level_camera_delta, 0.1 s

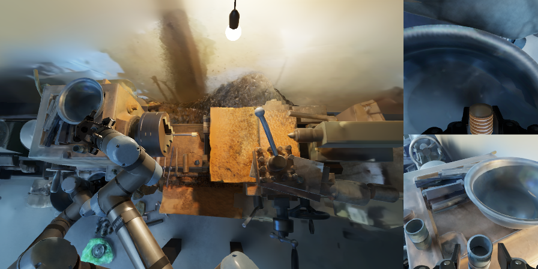R -479 686 191, -71 61 36, 45 0 89, 46. L -713 1163 -61, -7 98 -19, 37 -15 -91, 29. Camera 1051, -11 97 24, 99 11 0

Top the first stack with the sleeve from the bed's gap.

R539493470497497503501 L497450500508495497471
